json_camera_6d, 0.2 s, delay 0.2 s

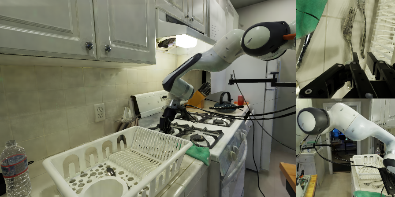R 73 204 756, -34 82 -45, -41 -56 -72, 21. Camera 385, -3 -99 -15
{"arm": {"position": [0.073, 0.204, 0.756], "rotation": [0.847, 0.059, -0.529, -0.409, -0.562, -0.719], "gripper": 0.021}}

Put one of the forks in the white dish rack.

{"arm": {"position": [0.064, 0.227, 0.759], "rotation": [0.847, 0.052, -0.529, -0.406, -0.578, -0.708], "gripper": 0.021}}
